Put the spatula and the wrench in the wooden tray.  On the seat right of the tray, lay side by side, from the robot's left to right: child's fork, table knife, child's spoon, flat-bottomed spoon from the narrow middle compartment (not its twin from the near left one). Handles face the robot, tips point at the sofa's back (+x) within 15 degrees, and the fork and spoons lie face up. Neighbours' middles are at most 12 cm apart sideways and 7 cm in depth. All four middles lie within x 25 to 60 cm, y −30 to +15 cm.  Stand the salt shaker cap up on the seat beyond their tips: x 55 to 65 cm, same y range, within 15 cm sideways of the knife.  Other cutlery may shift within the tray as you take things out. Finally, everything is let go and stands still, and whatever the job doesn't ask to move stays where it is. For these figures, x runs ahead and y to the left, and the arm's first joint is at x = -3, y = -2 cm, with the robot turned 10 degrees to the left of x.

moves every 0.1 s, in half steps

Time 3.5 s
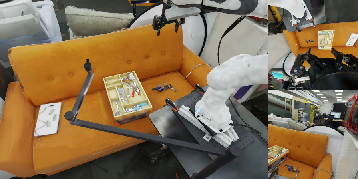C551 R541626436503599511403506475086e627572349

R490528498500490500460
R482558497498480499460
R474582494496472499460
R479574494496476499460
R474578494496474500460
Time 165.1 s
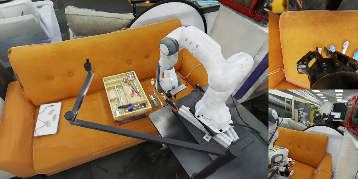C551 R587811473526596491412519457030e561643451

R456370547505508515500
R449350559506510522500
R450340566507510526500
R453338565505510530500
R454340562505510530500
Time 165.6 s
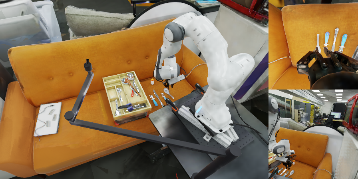C551 R578790487515599497408513463030e566623452

R453342561505508530500
R451344560505506530500
R463384535504504523500
R479422511500502515500
R493458491499500508500
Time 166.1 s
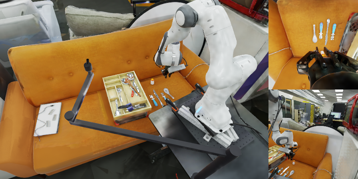C551 R572770498502600500406502467030e577605451

R498480484
R499486487
R498486493
R499484497
R499484502
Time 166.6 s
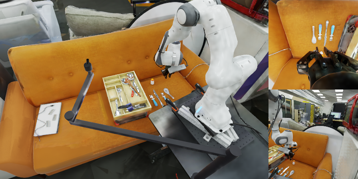C551 R571769496500600499406500466030e578604451

R501488503
R502494501
R500498500
hold
R500504500
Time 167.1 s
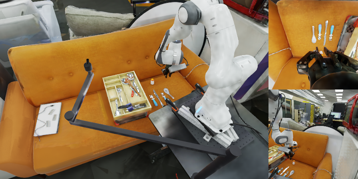C551 R571767496500600500406499466030e579602451

R499504502
R499504502
R499504502
R499504502
R499504502
R499504502
R500504500
R500504500
R500504500
R500504500
R500504500
R500504500
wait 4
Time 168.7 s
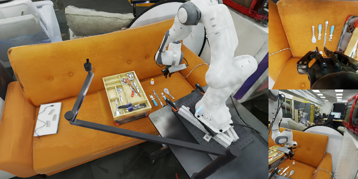C551 R571768496500600500406500466030e579603451

hold
hold
hold
hold
hold
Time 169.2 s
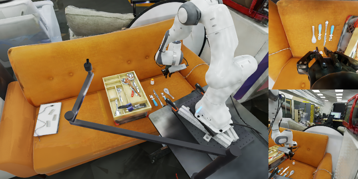C551 R571768496500600500406500466030e579603451

done
